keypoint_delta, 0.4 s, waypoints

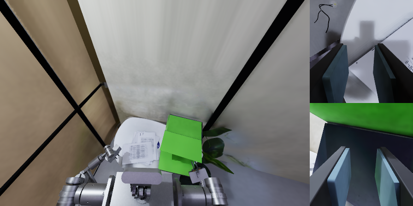R 395 1170 325, -27 -27 92, 95 -26 20, 22. L -352 1256 400, 6 100 7, 53 -9 84, 22. Camera 1362, 2 74 67, 100 -3 0

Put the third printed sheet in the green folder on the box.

R383498525509569510502588512 L500500500503500504498501496
